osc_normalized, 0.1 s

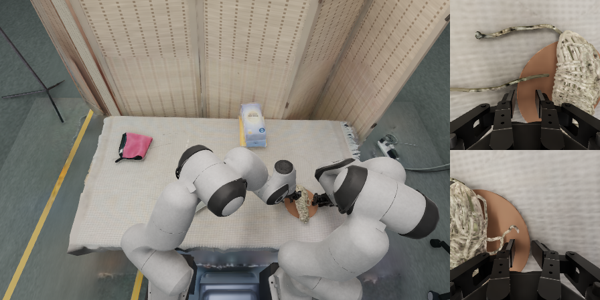R 345 -393 21, 1 26 -96, -5 -96 -26, 26. L 350 -243 25, -2 -26 -97, -4 -97 26, 28. Camera -110 48 1203, 52 2 -86, 8 -100 3

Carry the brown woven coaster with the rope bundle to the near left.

[0.002, 0.012, 0.001, -0.007, 0.005, 0.000, 0.51, 0.000, -0.003, -0.004, 0.001, 0.007, 0.006, 0.51]
